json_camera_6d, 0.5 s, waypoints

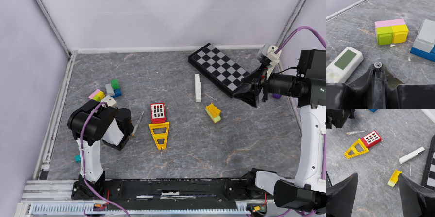R 240 -68 705, -80 -22 56, 50 -75 43, 62. L -274 7 1054, -69 -55 46, 71 -62 33, 9. Camera 955, -3 -49 -87
{"right": {"position": [0.240, -0.068, 0.705], "rotation": [-0.325, -0.624, -0.710, 0.505, -0.750, 0.428], "gripper": 0.062}, "left": {"position": [-0.274, 0.007, 1.054], "rotation": [-0.106, -0.559, -0.822, 0.713, -0.619, 0.328], "gripper": 0.009}}

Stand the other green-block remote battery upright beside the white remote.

{"right": {"position": [0.240, -0.068, 0.705], "rotation": [-0.324, -0.619, -0.715, 0.502, -0.753, 0.425], "gripper": 0.062}, "left": {"position": [-0.273, 0.012, 1.064], "rotation": [-0.092, -0.589, -0.803, 0.714, -0.601, 0.359], "gripper": 0.000}}
